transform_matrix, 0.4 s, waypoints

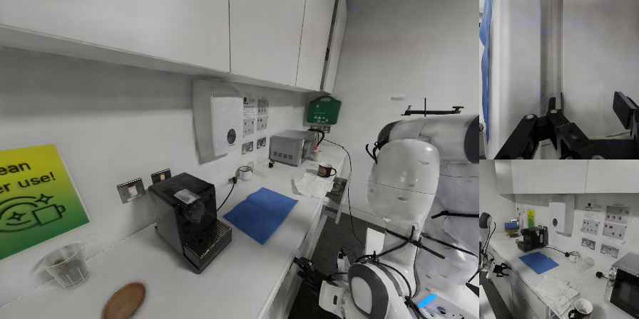R 383 234 -86, 82 -36 -45, -48 -2 -87, 59. Camera 292 705 544, 61 -71 -36, -76 -65 0
matrix: -0.306 -0.485 0.819 0.383 -0.933 -0.016 -0.358 0.234 0.187 -0.875 -0.448 -0.086; gripper: 0.059

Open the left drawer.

matrix: -0.301 -0.533 0.790 0.278 -0.933 -0.007 -0.360 0.231 0.198 -0.846 -0.495 -0.108; gripper: 0.058
